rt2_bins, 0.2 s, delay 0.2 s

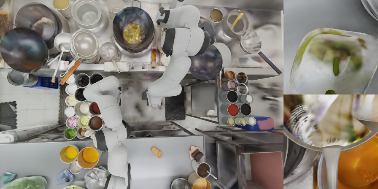R 612 -303 239, 5 0 -100, -2 -100 0, 11. L -752 157 148, 1 1 -100, 36 93 1, 8. Camera -89 -3 1053, 7 -8 -99, 0 -100 8

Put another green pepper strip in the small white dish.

0 128 128 128 128 128 128 255 125 129 110 128 128 128 224
